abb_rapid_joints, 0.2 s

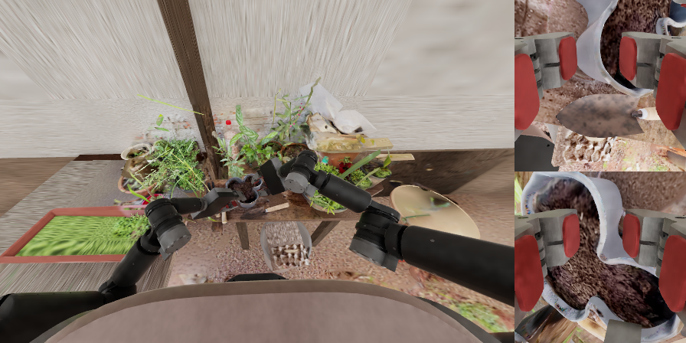R joints -49 110 -146 64 14 -71 -59, 571 -12 53, 39 37 -84, -78 -36 -52, 45. L joints -94 -103 148 -114 15 88 -80, 483 80 52, 51 -40 -76, 26 -77 58, 43. Torso joints 34. Base. Camera 79 0 703, 68 -2 -73, -3 -100 0
T_ROB_R: MoveAbsJ [-49.5,110.0,-145.7,63.7,14.3,-70.5,-58.8], vmax, fine, tool0;
T_ROB_R: g_MoveTo 44.7;
T_ROB_L: MoveAbsJ [-94.5,-103.1,147.7,-114.0,15.4,88.4,-79.7], vmax, fine, tool0;
T_ROB_L: g_MoveTo 43.3;
Set_torso [34.3];
Set_base [0.0,0.0,0.0];

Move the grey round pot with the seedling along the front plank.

T_ROB_R: MoveAbsJ [-47.1,109.5,-145.7,66.0,16.4,-74.5,-60.8], vmax, fine, tool0;
T_ROB_R: g_MoveTo 83.2;
T_ROB_L: MoveAbsJ [-97.3,-104.9,146.9,-117.7,13.2,96.2,-76.9], vmax, fine, tool0;
T_ROB_L: g_MoveTo 82.8;
Set_base [0.0,0.2,0.0];
